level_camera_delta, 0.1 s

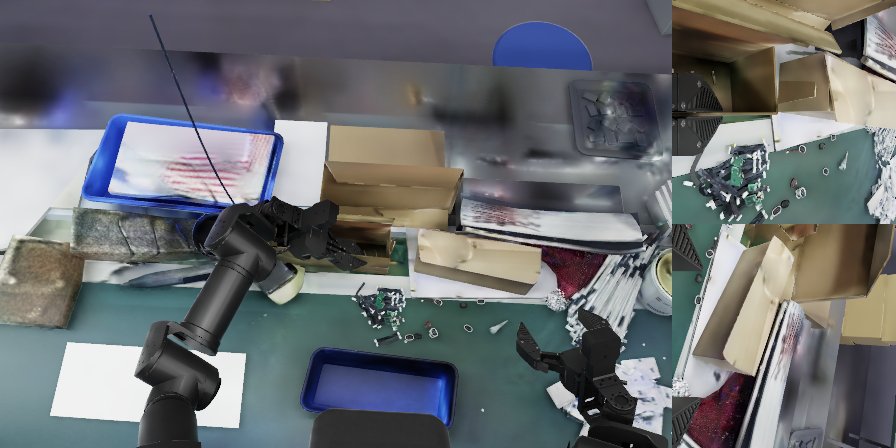R 404 1112 314, -17 58 80, 97 -3 23, 108. L 63 1243 470, 73 68 -8, -11 0 -99, 3. Camera 1284, 1 91 41, 100 -1 0

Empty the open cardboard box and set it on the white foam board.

L501498500501500500497
